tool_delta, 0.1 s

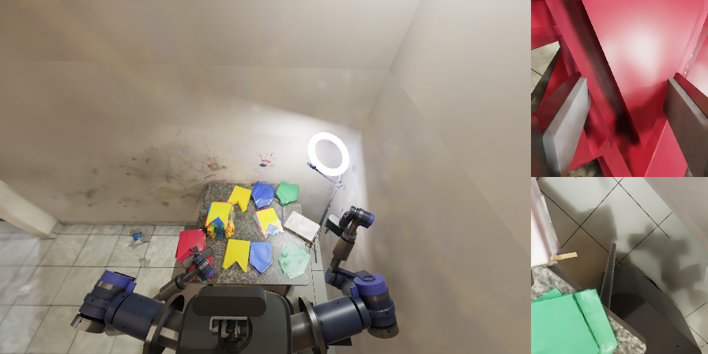R 415 1178 510, 0 100 2, 70 1 -72, 90. L -368 1276 435, -26 90 36, 86 5 50, 37. Camera 1356, 1 78 63, 100 -2 0

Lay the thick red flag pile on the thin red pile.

R500500500 L490502496500500501463
